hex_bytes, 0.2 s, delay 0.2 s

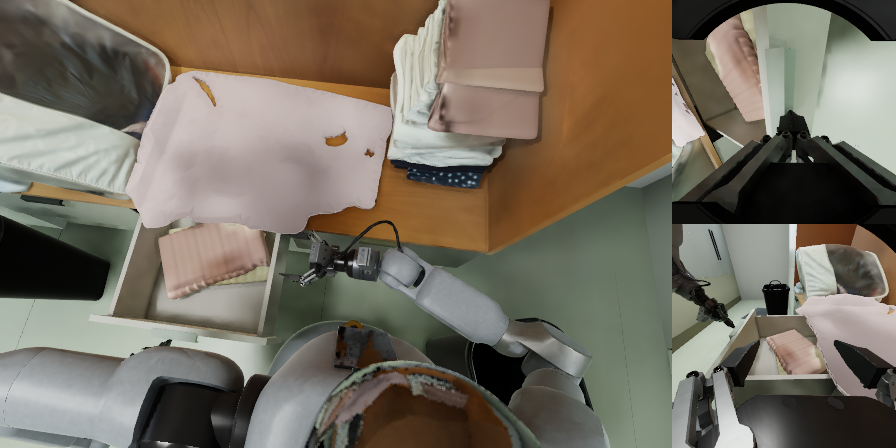R -134 859 192, -96 23 16, 17 0 99, 98. L -465 1012 -20, 0 86 51, -11 51 -85, 0. Camera 1280, 0 95 30, 100 0 0

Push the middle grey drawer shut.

8008008008008008000008086FF8A57FC7F87F9FFF
